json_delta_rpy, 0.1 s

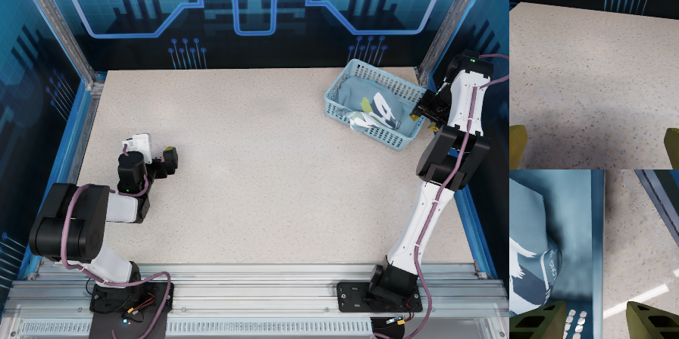R 472 -488 96, 18 6 -98, -56 -82 -15, 40. L 385 292 78, 92 2 -39, 5 -100 8, 93. Camera -171 -11 943, 50 1 -87, 0 -100 -1

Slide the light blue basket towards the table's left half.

{"right": {"position": {"x": 1.4, "y": -1.0, "z": -5.8}, "rotation": {"roll": -0.1, "pitch": -0.5, "yaw": -0.1}}}
